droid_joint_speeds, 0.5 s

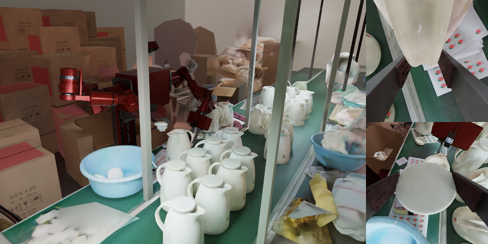R joints 22 40 -22 -119 130 37 -53, 258 -160 287, 1 75 -66, 98 12 16, 77. L joints -131 -94 149 -103 -53 101 27, 324 46 120, -14 -41 -90, -95 32 1, 35. Camera 1133 -1244 794, -53 78 -34, 83 56 0

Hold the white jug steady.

[-0.15, 0.63, -0.17, 0.21, -0.09, -0.74, 0.61, 0.62, 0.03, -0.04, -0.04, 0.00, 0.05, 0.05, 0.02, 1.00]
